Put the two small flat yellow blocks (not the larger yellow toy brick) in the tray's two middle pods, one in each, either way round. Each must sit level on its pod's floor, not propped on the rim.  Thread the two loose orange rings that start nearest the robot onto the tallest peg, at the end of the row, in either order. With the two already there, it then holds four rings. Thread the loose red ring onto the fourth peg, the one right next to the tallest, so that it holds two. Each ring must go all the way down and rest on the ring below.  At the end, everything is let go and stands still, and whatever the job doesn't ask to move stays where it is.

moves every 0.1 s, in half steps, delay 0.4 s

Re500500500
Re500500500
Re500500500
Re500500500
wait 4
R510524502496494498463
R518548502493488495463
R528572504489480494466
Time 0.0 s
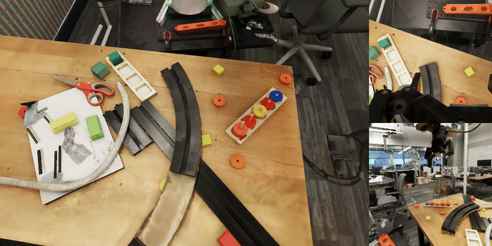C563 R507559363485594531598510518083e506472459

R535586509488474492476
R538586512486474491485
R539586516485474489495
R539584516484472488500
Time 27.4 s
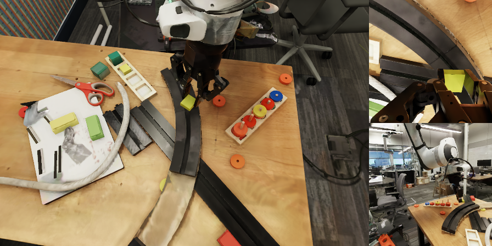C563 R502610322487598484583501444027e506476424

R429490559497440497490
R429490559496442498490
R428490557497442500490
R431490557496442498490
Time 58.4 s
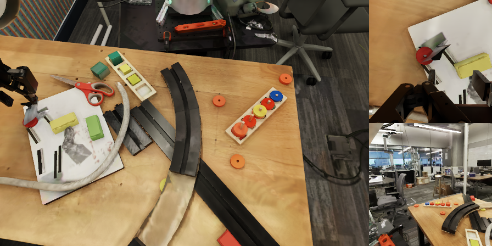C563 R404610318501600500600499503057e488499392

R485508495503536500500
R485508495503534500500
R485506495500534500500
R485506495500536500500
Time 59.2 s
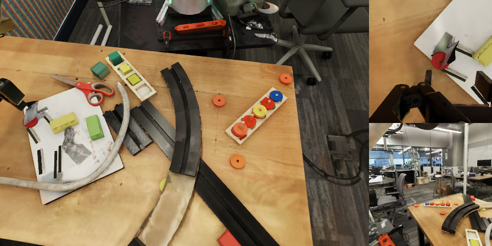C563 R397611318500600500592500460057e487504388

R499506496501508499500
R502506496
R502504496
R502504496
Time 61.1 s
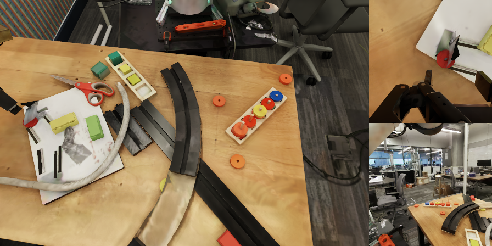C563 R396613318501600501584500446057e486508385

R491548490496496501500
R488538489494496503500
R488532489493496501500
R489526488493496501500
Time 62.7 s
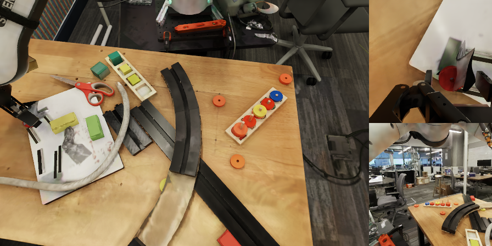C563 R396631319501600503583501444057e485516381

R493508493494494500500
R493506490494494500500
R493506490494494500500
R493506490494494500500
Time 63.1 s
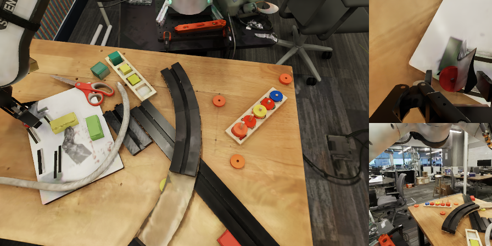C563 R396631318500600503583501444057e485517381

R493506493496494501500
R494502497
hold
hold
R504496499
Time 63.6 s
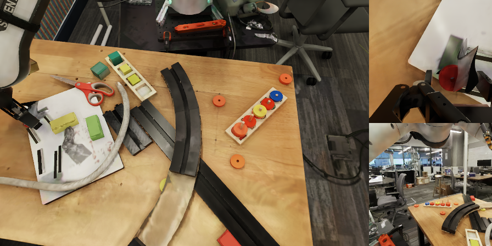C563 R395632318500600501583501445057e484517381

R503496500
R504498502
R503498503
R503498503
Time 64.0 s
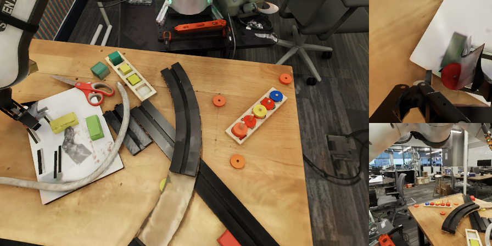C563 R395633317500600500584500446057e483517381

R503498503
R503498503
R503498503500500500460
R503498503500500500460
R503498503500500500460
R503498503500500500460
R503498503500500500464
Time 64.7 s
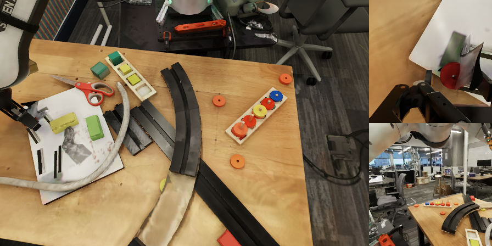C563 R395633317500600500584500446055e483517381

R503500503501500499464
R504500504501500499464
R503500503
R503500503
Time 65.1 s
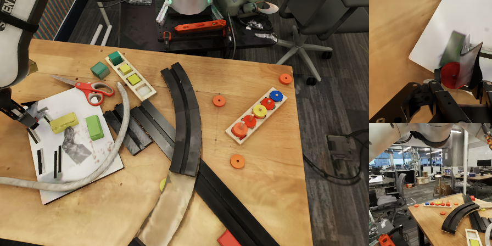C563 R395632317500600500584500446036e483517381

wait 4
R503496503
R501494501
R501492501
R501492501
R500494503
hold
hold
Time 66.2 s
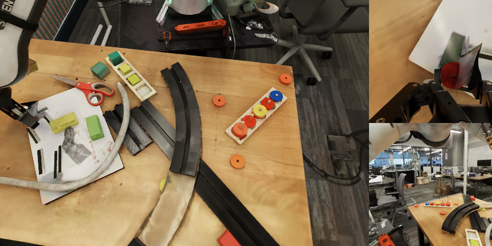C563 R395632317500600500584500446036e483517381

hold
hold
R495494494
R491488490
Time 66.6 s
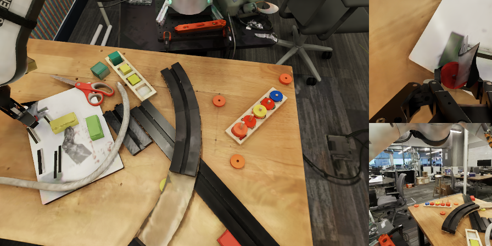C563 R395631317501600500584500446036e483516381

R485474481
R479464473
R476448471
R474438472
R477424478
R481414482
R509402486499506501490
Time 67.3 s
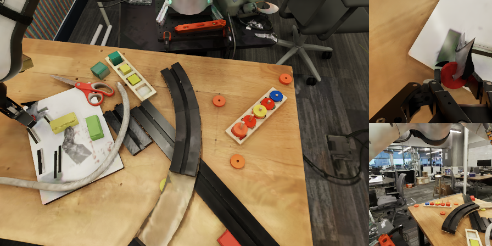C563 R395627315501600500585499448036e483515382

R537394488499508501490
R570420491501508501490
R592448495501510501490
R605478502501510501490
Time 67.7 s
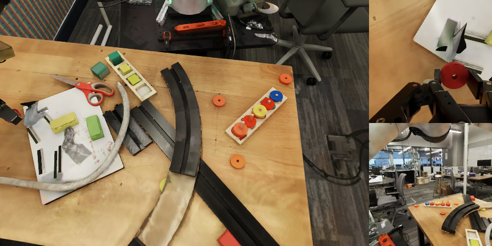C563 R393617314501600500585499448036e483512383

R580496505501508501490
R575500508500508503490
R572500508498510504490
R579498507498512504490
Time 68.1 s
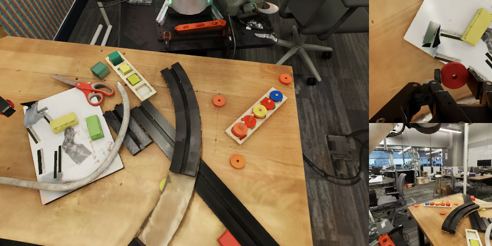C563 R404605311502600500584499446036e490504387

R565496503497510506490
R569494502497510506490
R572494502497510506490
R581492503497510506490
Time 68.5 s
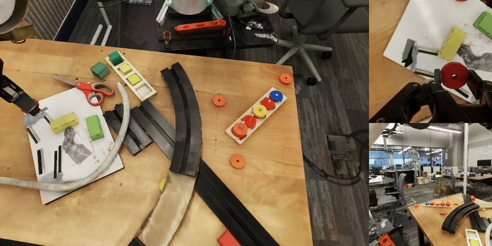C563 R416605313503600502583499444036e497499390

R562492500497510506490
R564490499495510507490
R567490499495510507490
R576490501495510507490
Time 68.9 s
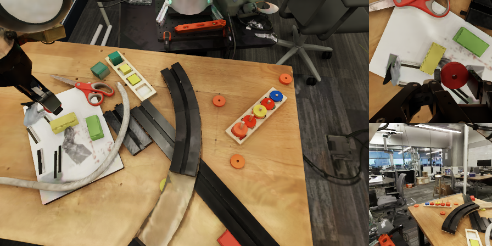C563 R429606313503600502582499443036e503495393

R561490499496510504490
R564490496496510504490
R565488498494510505490
R572488496494512505490
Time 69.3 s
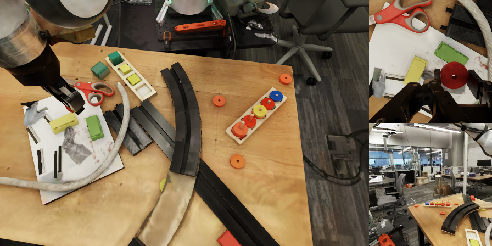C563 R441606314502600503581500441036e508491397

R560488494494510505490
R564488493494510505490
R564486493494510505490
R573486494494512505490
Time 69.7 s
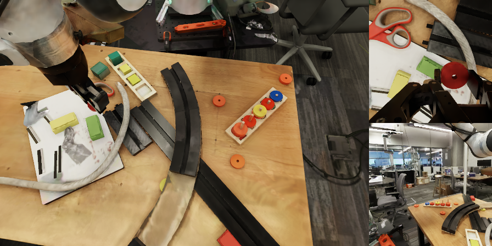C563 R453606314502600503580500440036e513488401

R557486491493510504490
R561486490493510504490
R563486492493512504490
R573486491494512505490
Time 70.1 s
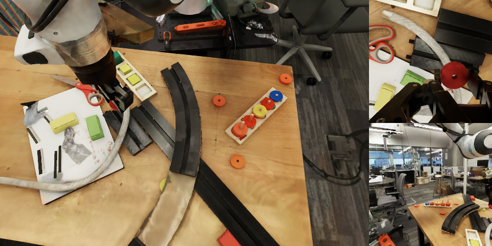C563 R465606315502600503579501438036e516486405

R557486489493512504490
R561486487493510504490
R561486487493512504490
R573484488493512504490
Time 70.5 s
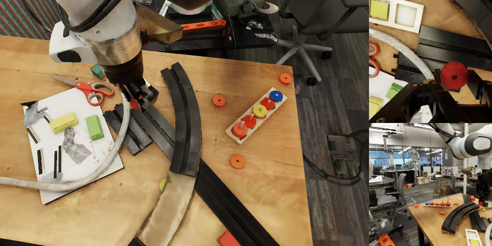C563 R477607316502600503577501436036e519484409

R557484486493512504490
R562484485493510504490
R563486486493512504490
R573486485493512504490
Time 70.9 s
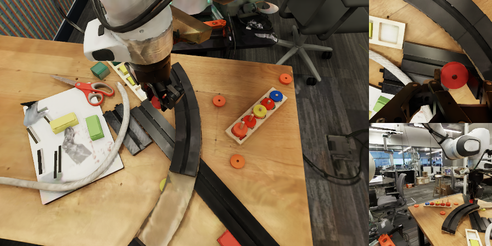C563 R489607316502600503576501435036e521482412

R556486484493512504490
R560486483491512502490
R565486482491512502490
R576486482491512502490
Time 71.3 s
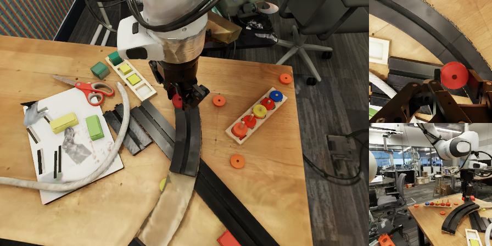C563 R500607317501600504574502433036e523481415

R559486482491510502490
R565486482491510502490
R569486481493512501490
R580488481493512501490
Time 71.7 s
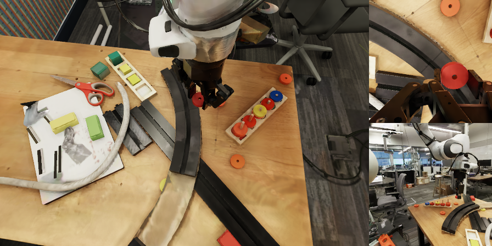C563 R512607317501600504573502432036e526481417

R562488479493510501490
R562486476493510501490
R558486472491510502490
R557484470491512502490
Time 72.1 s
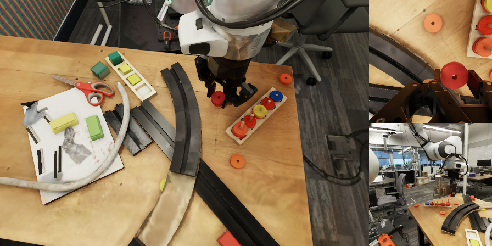C563 R523607318501600503571502430036e528481419

R553484469491510502490
R544486468493510504490
R534488466494510503490
R527490467494510503490
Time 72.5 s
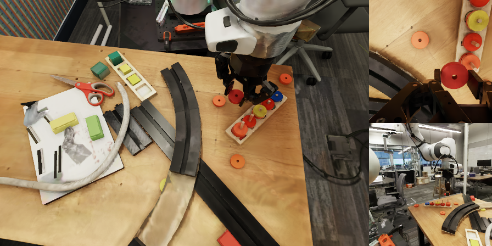C563 R532607319501600503570502429036e530481420

R523490469494508503490
R523492469494508503490
R523492469496508504490
R524492467496508504490
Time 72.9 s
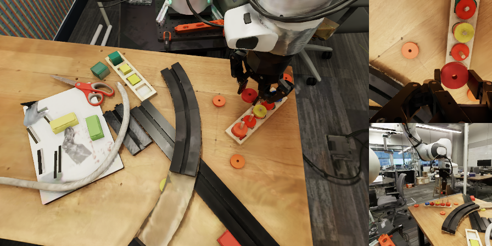C563 R539606319501600503570501428036e532481421

R521492467496508504490
R514494468496508504490
R507494469496508504490
R504494469496508504490
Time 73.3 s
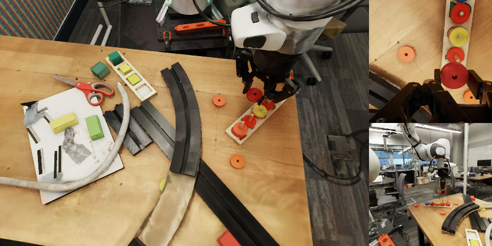C563 R541606319502600502569501428036e532481421

R504494469496508504490
R504494469496508504490
R503496473497506503490
R501498480
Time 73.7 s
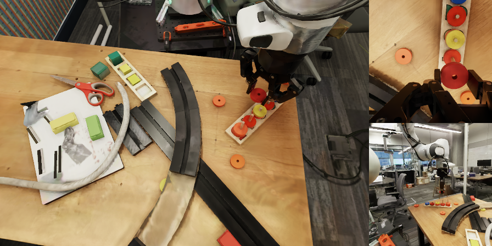C563 R543606319501600502569501428036e533482421

R499500490
R497500497
R496500501
R496498501
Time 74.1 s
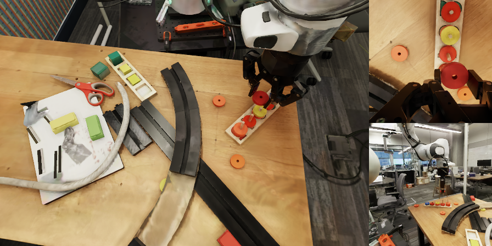C563 R543605316500600500568500426036e534482421

R497498503
hold
hold
hold
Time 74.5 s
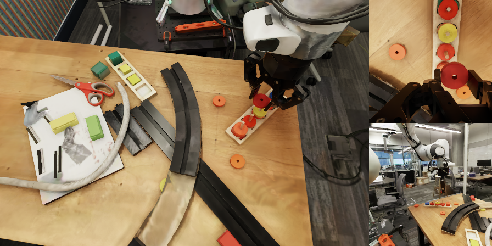C563 R543605315499600500567501425036e536483420

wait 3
R504518504
R507540507
R507558507
R501568504
R497558497
